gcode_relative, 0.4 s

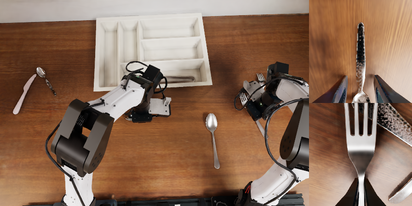R 311 -341 13, -1 1 -100, 38 -93 -2, 8. L 319 65 16, 0 0 -100, -100 -2 0, 34. Camera 18 28 898, 37 -1 -93, -3 -100 0

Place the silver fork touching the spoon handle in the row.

T1 G91 G1 X2.1 Y0.5 Z21.0 A-0.1 B-0.4 C0.2 S0.0
T2 G91 G1 X0.0 Y-0.1 Z21.5 A-0.1 B-0.1 C0.0 S34.2
